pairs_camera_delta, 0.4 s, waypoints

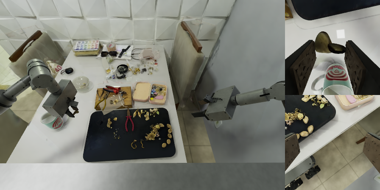R 269 64 650, -47 25 85, 57 -64 51, 78. L -353 87 691, 1 62 79, -15 78 -61, 33. Base. Head 0 52. Camera 720, -1 -62 -78

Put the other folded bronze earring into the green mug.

R: position x=+0 y=+0 z=+0 rotation rx=+0.0 ry=+0.0 rz=+0.0 | L: position x=-46 y=-5 z=+0 rotation rx=+0.2 ry=-14.5 rz=-19.8 grip=-6 | base forward=+0 left=+0 turn_left=+0.0
